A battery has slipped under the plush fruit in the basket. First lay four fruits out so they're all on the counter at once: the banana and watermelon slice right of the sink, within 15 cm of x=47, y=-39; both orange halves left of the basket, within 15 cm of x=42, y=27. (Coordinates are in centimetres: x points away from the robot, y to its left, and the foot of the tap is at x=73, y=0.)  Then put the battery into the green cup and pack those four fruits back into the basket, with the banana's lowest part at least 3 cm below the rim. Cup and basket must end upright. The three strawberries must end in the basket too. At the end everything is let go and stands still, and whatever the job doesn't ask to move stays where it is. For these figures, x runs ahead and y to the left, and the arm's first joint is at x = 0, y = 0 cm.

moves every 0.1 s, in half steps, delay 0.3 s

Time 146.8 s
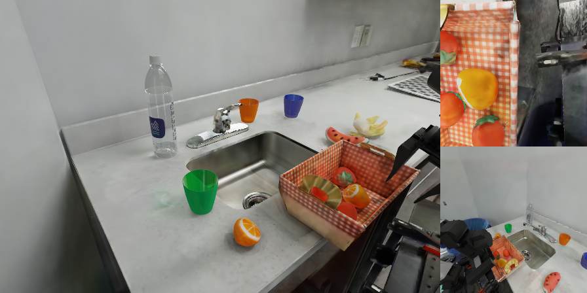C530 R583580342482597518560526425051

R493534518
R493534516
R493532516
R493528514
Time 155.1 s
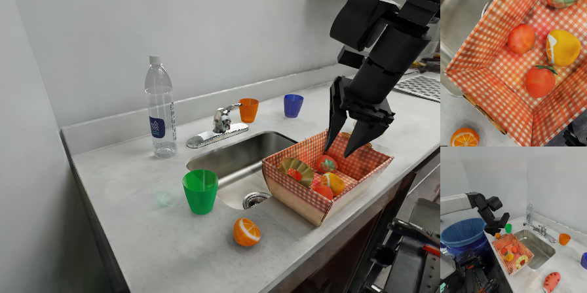C530 R549562347484595525596521481033

R420492499523456485500
R422494497521456483500
R422498499521454483500
R424502499521454483500
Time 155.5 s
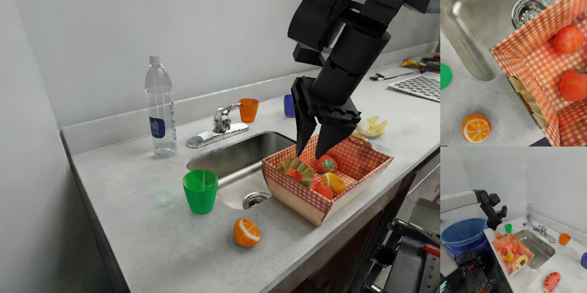C530 R536562344484594529599515507033

R428510499521452483500
R430514499521452481500
R430522501521452483500
R430526503521450483500
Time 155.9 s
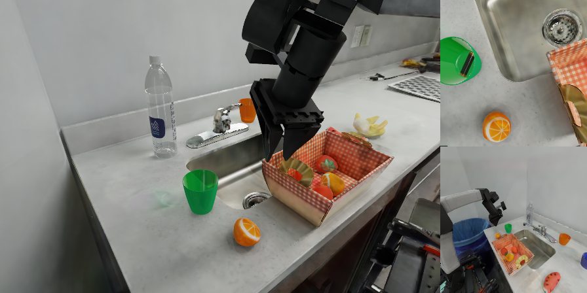C530 R522562342482593532595508531033

R435532506521452483500
R437530512521458487500
R443526512519464491500
R459512515514476497500
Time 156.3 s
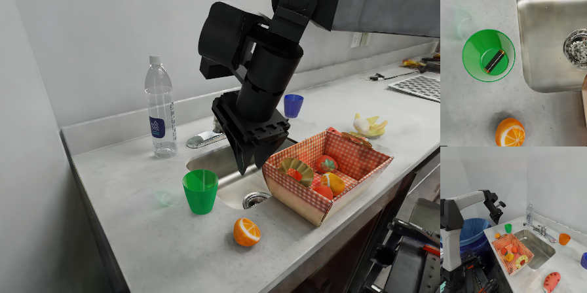C530 R511567339482592534584497553033

R463508516514478499500
R465506516514482501500
R461508514512482501500
R461512510512484501500
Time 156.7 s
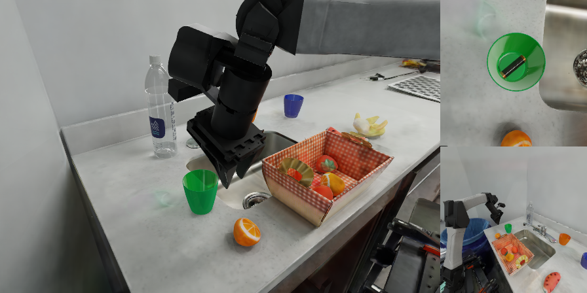C530 R505572339482592535574489566033

R463512510510484501500
R467510510510486501500
R467508512510486501500
R467508512510488501500
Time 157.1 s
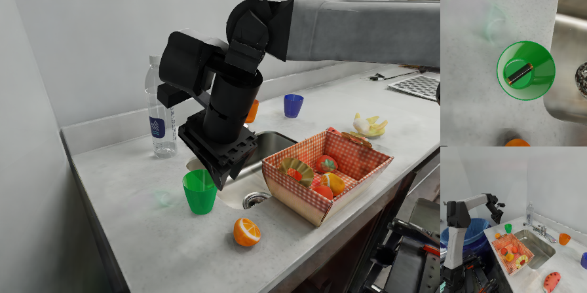C530 R502573339481591536569487571033

R471504510510490503500
R477502511508494503500
R481500511508496505500
R481500511506496504500
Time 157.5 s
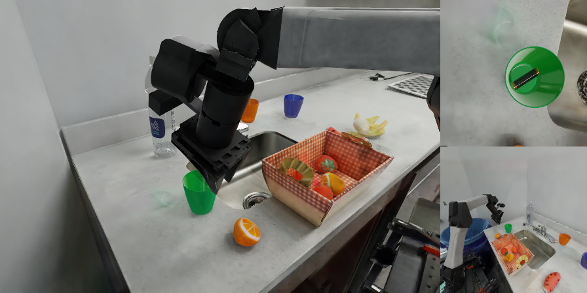C530 R499575339480591537564484575033

R483500511506496502500
R485500509506498502500
R485500509506498502500
R490500505
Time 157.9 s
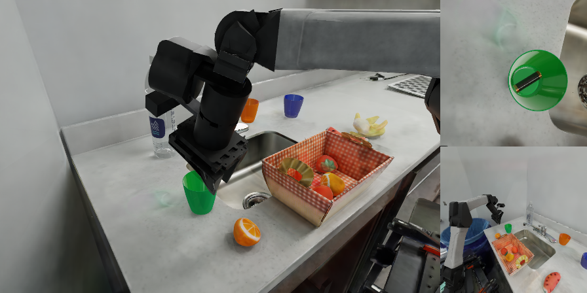C530 R499575339479591537563484576033

R494500504
hold
hold
hold
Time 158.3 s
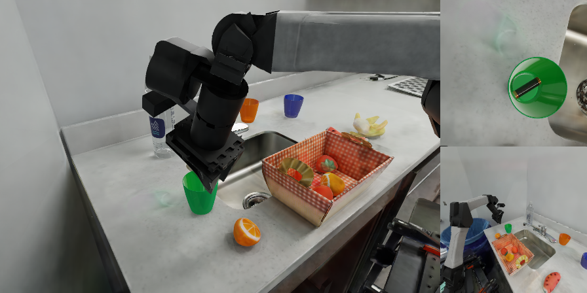C530 R497575340478590539562482576033

hold
R477506515502500504500
R454510531504500506500
R435516546505500510500
R432522554505500510500
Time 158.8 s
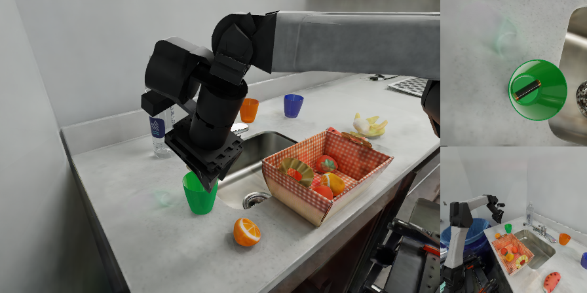C530 R496575341477589539562482576033

R453526551504500506500
R467528546504500504500
R484528533
R493528522500500500500
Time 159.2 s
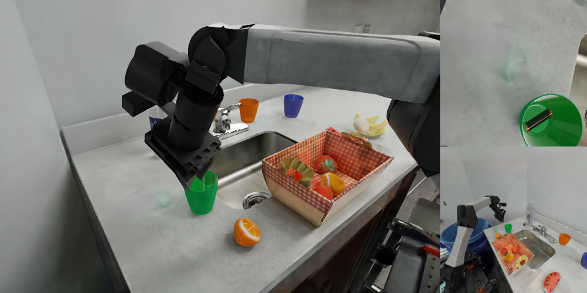C530 R486577344472587541562484577033

R497530516
R501538514498502496500
R507546512496502494500
R507540512496502494500
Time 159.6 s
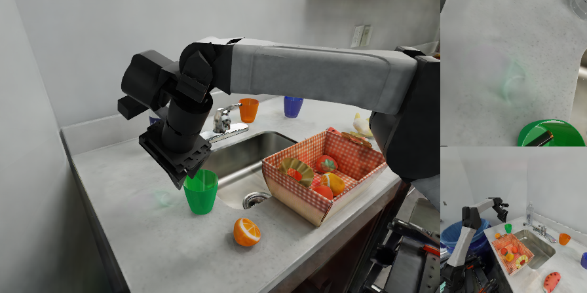C530 R482581350470586543562483576033

R509538513496502494500
R509536513496502496500
R509538511496502496500
R511538509496500494500
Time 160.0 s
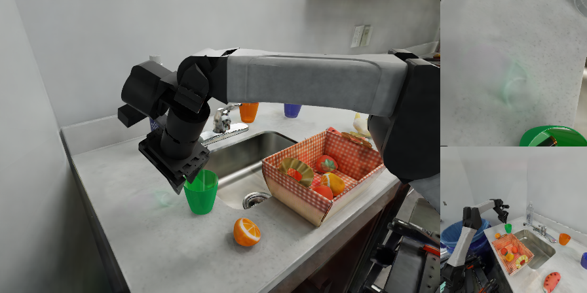C530 R481585351471586543562483576033

R507528508
R505520508496500498495
R508520507496502498495
R510520505496502496493
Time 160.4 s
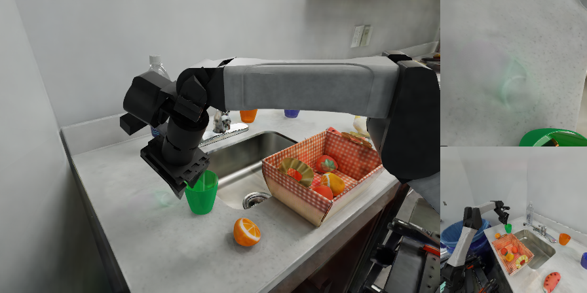C530 R481589352472586543562482576033

R512520505494502496493
R512520503494502496495
R512520503494502496494
R512520501496502496493
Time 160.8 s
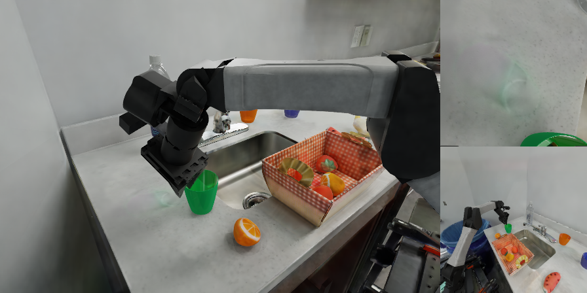C530 R480588352471585543562483576021

R508514499496500496494
R502506496498500498495
R498496498498500502495
R498494498500500502496
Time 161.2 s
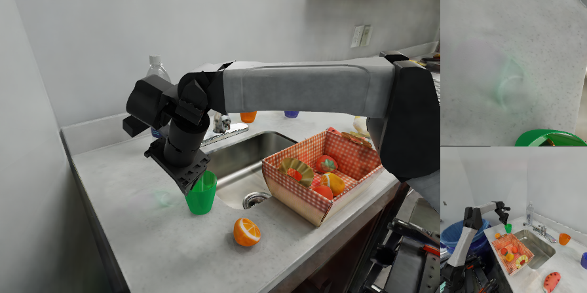C530 R482591353473587542562482576009

R498494498
R498494500
R498494500500500500507
R498494500
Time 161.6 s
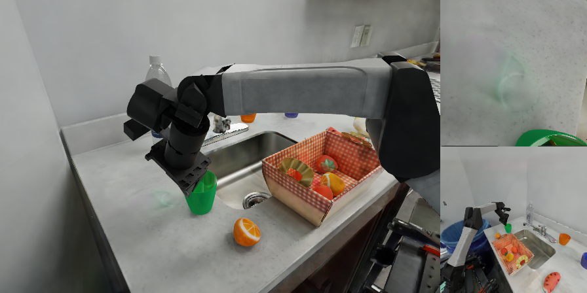C530 R482592353474587542562482576002

R498494500
R502496500
hold
hold
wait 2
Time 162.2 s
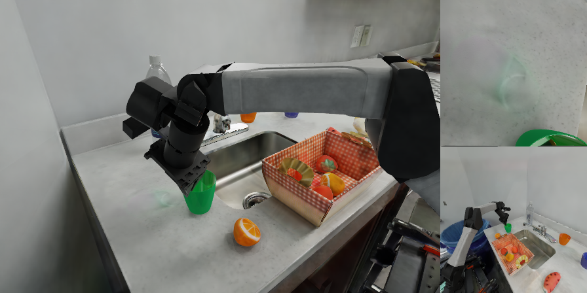C530 R482591353473587541562483577002

hold
hold
hold
R492498501
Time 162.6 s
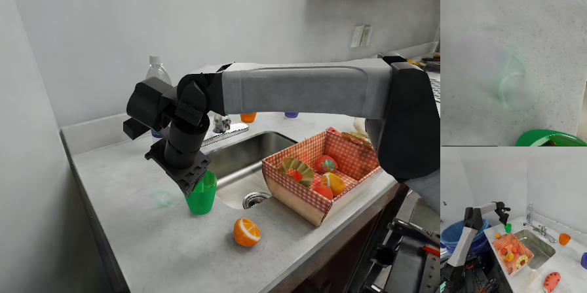C530 R482591352474587541562483577002

R488498501
R486500501500500502500
R490502499
R492504497
R492504497498502498528
R498504496498502498528
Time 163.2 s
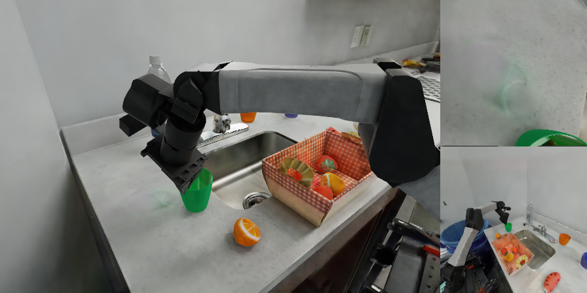C530 R480590353472587541562483576002

R504506494498502496518
R507508492
R504508494
R504508494
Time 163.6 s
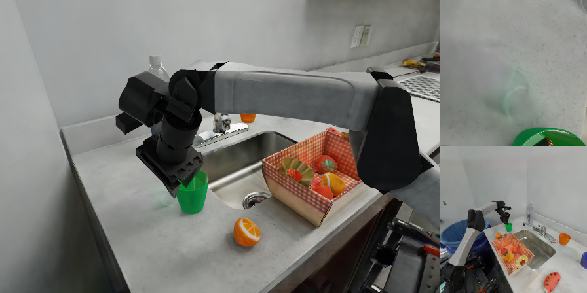C530 R478590354472586542563484576031

R502508494
R502508496
R500508496
R500506498
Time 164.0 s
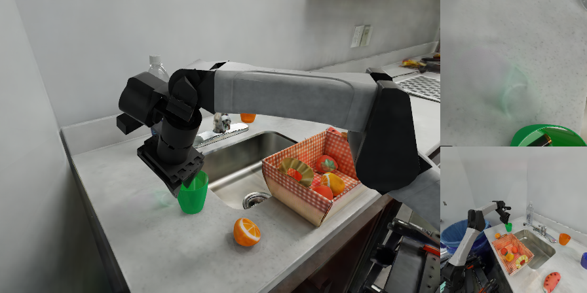C530 R479590354473587542563483576030

R502506500
hold
hold
hold
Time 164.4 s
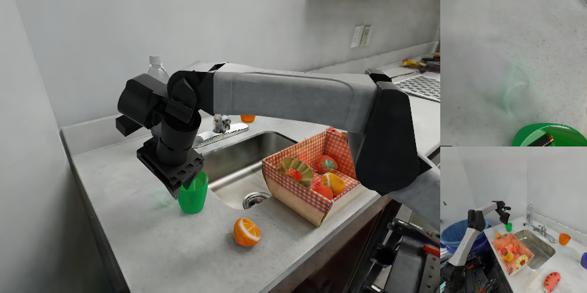C530 R479590353473587541563483576030

hold
hold
R500496500
R498494502
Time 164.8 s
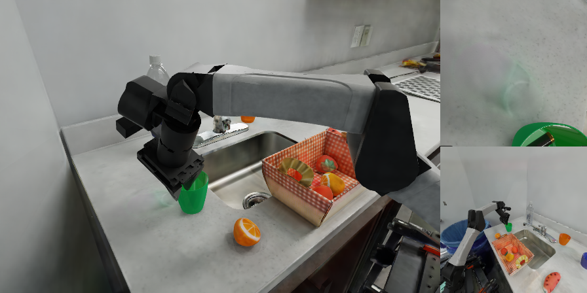C530 R479591353474587541563483576030

R498494502
R496490502
R496490502
R494470500501500508500
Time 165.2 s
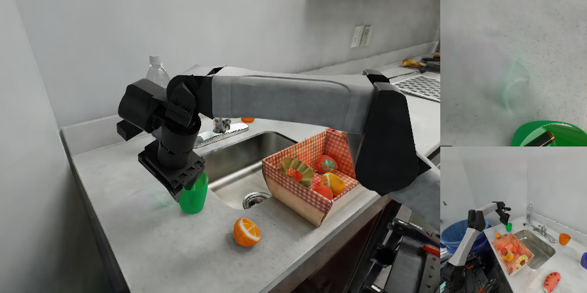C530 R479592353475588541563483576030

R494450496503500512500
R494432494505500516500
R497414492507500520500
R501396482505502522500
R506390474503504520500
R525400460497510516500
R546414447492514507500
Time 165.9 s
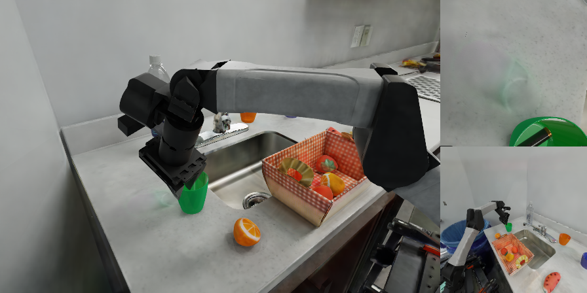C530 R480588352473587542563483576030

R549436451492512503500
R565460452490514499540
R577484453488514497540
R587494452486516497528
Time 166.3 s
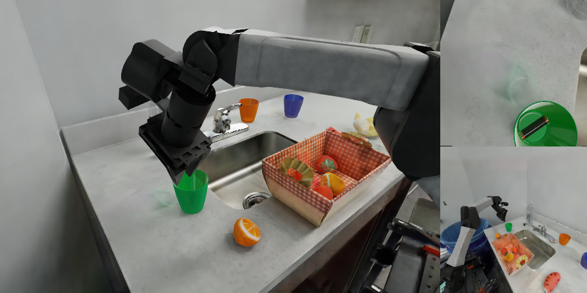C530 R481577348468585542567488574030

R554486463492512505506
R542478463491512511500
R541478459491512515500
R555484453489514511500
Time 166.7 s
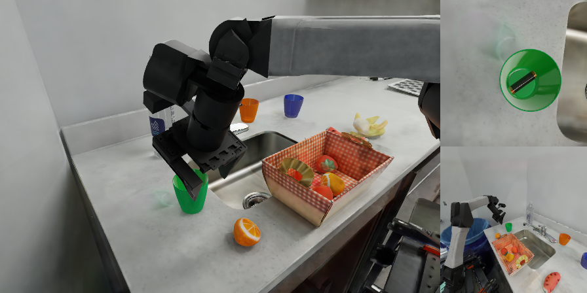C530 R496577340477589539571488569072

R547484459489512509500
R534482464489510511500
R528486468489508511500
R530490468489508509500
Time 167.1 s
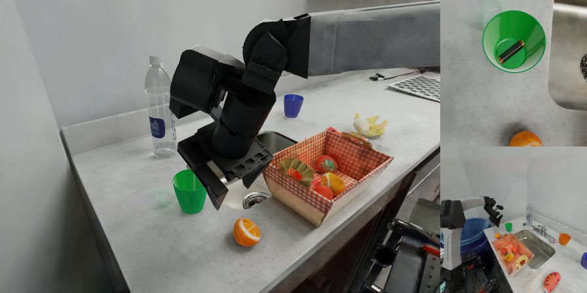C530 R505577335480591537576490565070

R526488470492506507500
R518486473493504508500
R514486477493504508500
R513486479493502508500
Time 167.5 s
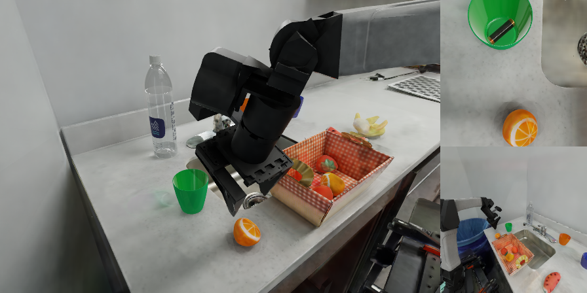C530 R512577331481592535579493561070

R515488481493502508500
R515486479493502508500
R513486479493502508500
R507486482495502508500
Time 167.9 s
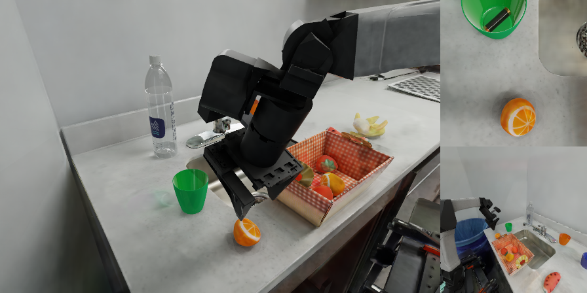C530 R515577329482592534580494559070

R503486484495500508500
R501486488496500506500
R499486490496500506500
R499486490498498506500
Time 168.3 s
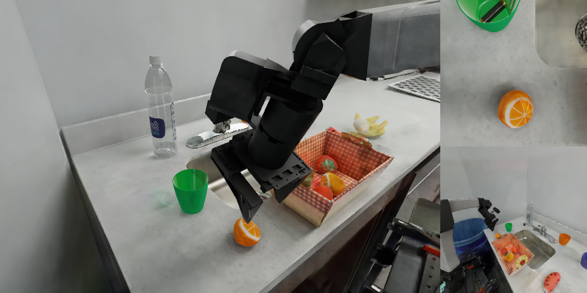C530 R517577327482593533581495558070

R499486490498498506500
R501486492498498506500
R500490494
R500498498
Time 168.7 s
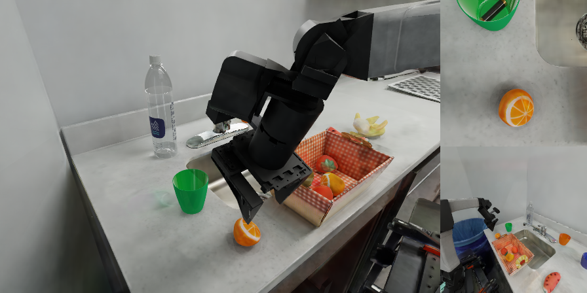C530 R517577327481593533581496558070

R500504500
R500506500
R500504500
R500504502
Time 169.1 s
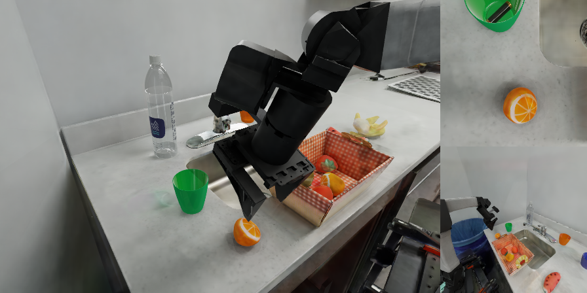C530 R517575326478592532581499559070

R500504502
R500504502
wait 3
R491524521
R481544541
R475558552
R475576552
R477584545
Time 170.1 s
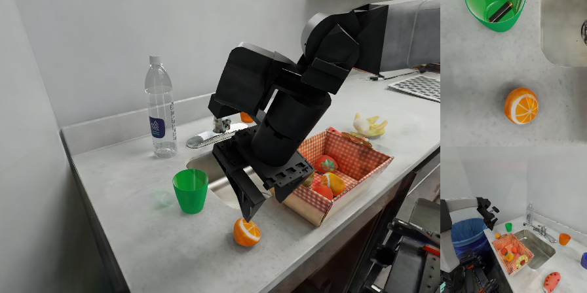C530 R516576326478592532581499559070

R478576529
R481568519
R481558513
R485552511
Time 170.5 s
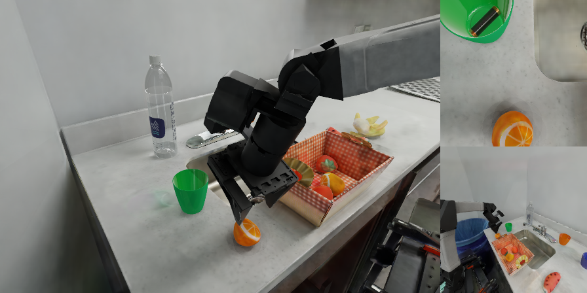C530 R514587334480593532582498557070

R487548509
R489540509
R492534507
R493528508
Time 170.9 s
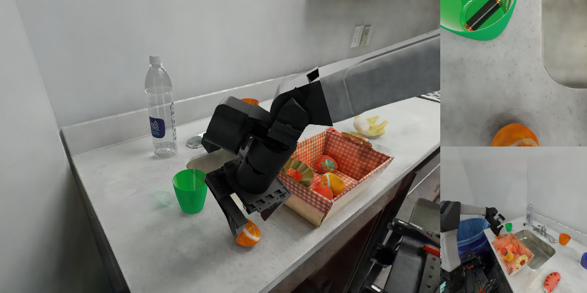C530 R513596334479593531581499558070

R495528508
R498530506
R500532506
R500530504
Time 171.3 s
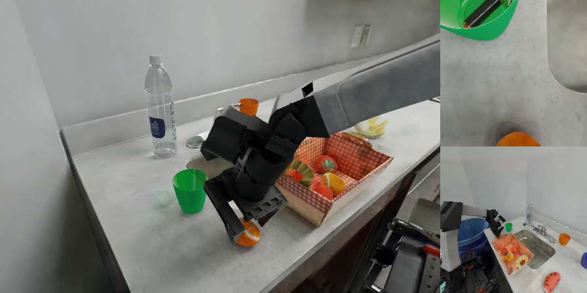C530 R512599335478592532581499558070

R500524506500498496495
R502518506500498496495
R502514504500498496490
R504512504500498496490
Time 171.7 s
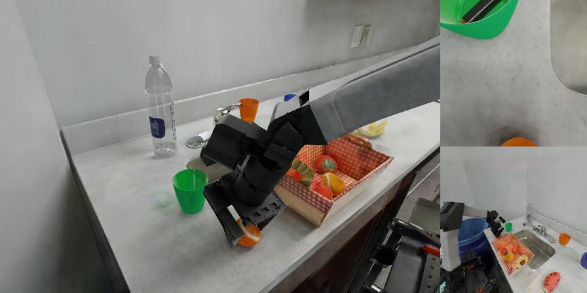C530 R512602335478592532581500558070

R504512504500498496495
R504512504500498496490
R504512504500500496490
R504508504500500498490
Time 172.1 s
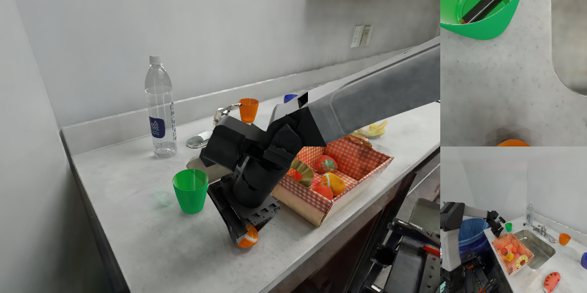C530 R511603335477592532581500558052

R504506504500500498490
R504506502500500498490
R504504502500500498490
R504504502500500498495
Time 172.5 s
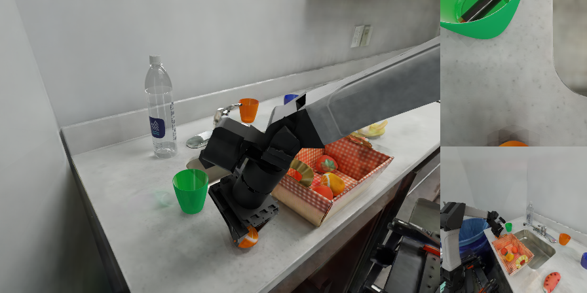C530 R511604335478592532581499559041

R506504502500502498495
R506504502500502498495
R504504502500502498505
R504502502
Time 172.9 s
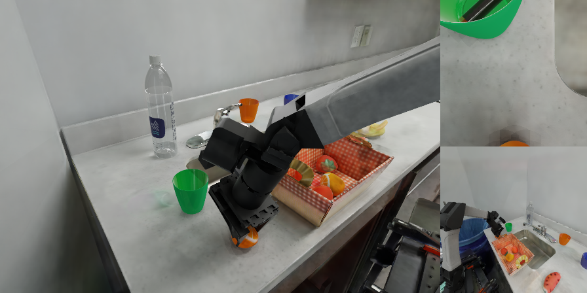C530 R511604335478592531581500559039

R504502502
R504502502
R504502502
R504502502
R504502502
R504502502
R504502502
R504502502
R504502502
R504502502
R504454502
R504406502
R521368515504504498500
R529344524508506503500
R542334527512506505500
R533364514510502507500
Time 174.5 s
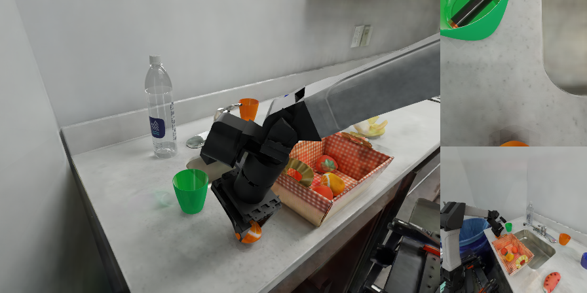C530 R513602336481593531582497557039

R537360516512502507500
R545362521512502505500
R556350534514504505500
R563360542516504507500
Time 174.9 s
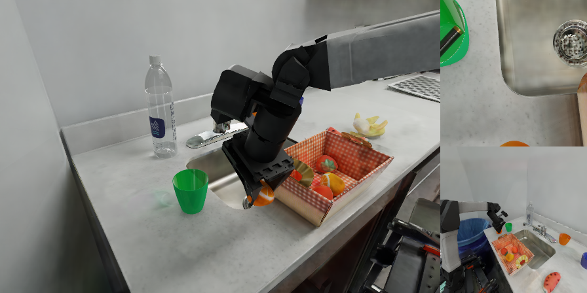C530 R519584344488592537586491551039

R566378540515502509500
R566400534516500507500
R541422517511496509500
R537436520511496509500
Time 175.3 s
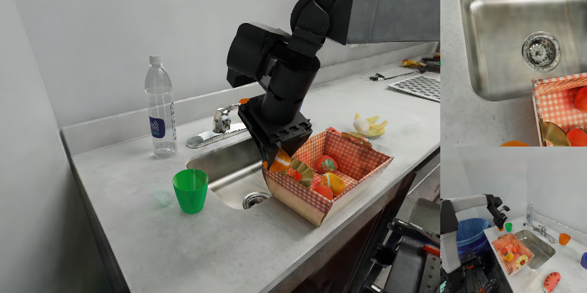C530 R528569353494590543588485544039

R538442531513496511500
R547444541517498513500
R538448531517498513500
R532464532517496513500
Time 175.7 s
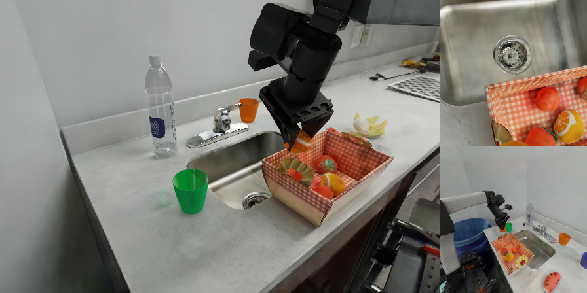C530 R537565359499589545589480540039

R526478538519496515500
R525486540519496515500
R527494548521498515500
R521494551523496518500
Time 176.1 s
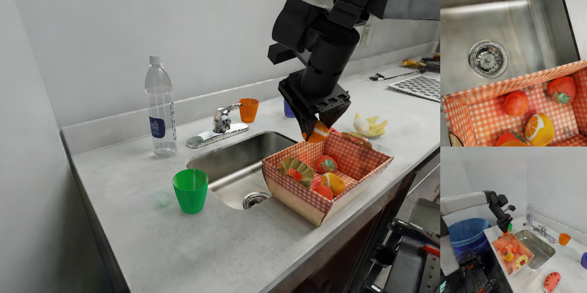C530 R549563366504587548590476535039

R513504549525496518500
R511510551527496518500
R505514552529496518500
R502514556529496518500
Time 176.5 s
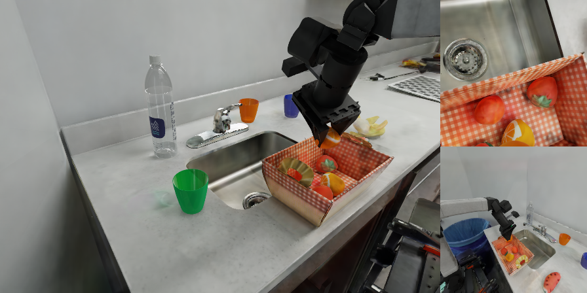C530 R559571372509586550591472531039

R500514558531496518500
R498512562533496518500
R491512554531494518500
R483508547529492518500
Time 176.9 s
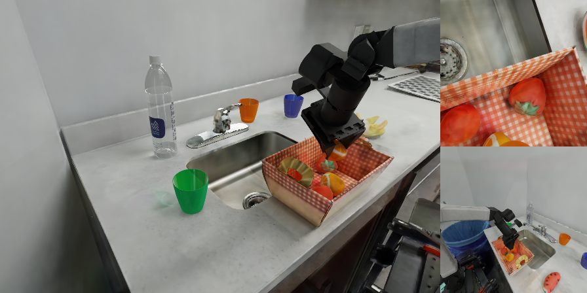C530 R567582377513585552591469527039

R471490540527490520500
R468488536523490520500
R466488532521490517500
R468492526519490517500
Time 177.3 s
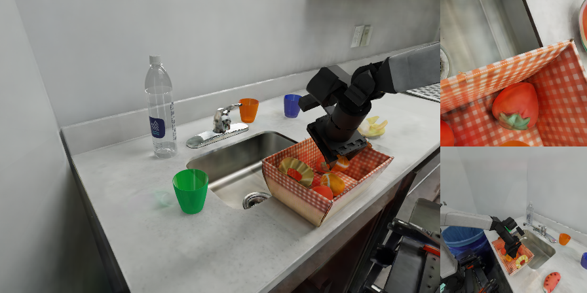C530 R573592381515582555592468524039

R469496520515490515500
R467488520513490515500
R467486520513490515500
R467490516511490515500
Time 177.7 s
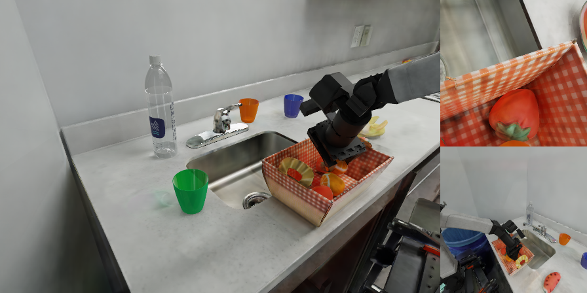C530 R574596383514580558592468522039

R469494514509490513500
R469496512509490513500
R469498512509490513500
R469496510507490512500
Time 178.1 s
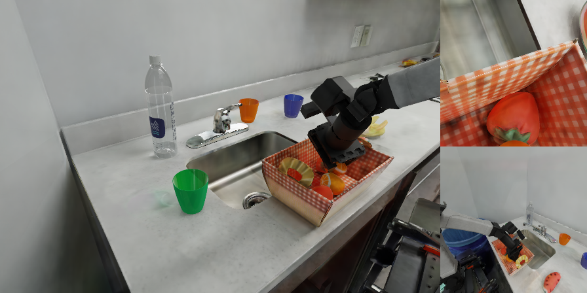C530 R574597385513579560592468522039

R469492508505490512525
R470490506505490512525
R468490504505490512517
R468494498501488510500
